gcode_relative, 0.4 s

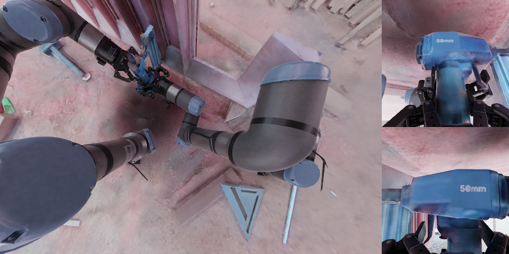R 377 297 195, 47 87 -17, -88 48 0, 87. L 353 281 231, -26 -66 -70, 93 -37 0, 50. Camera 94 40 740, 11 3 -99, 9 -100 -2

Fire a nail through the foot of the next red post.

T1 G91 G1 X0.0 Y0.0 Z0.0 A0.0 B0.0 C0.0 S87.6
T2 G91 G1 X0.1 Y0.3 Z0.0 A0.1 B0.0 C0.1 S10.5
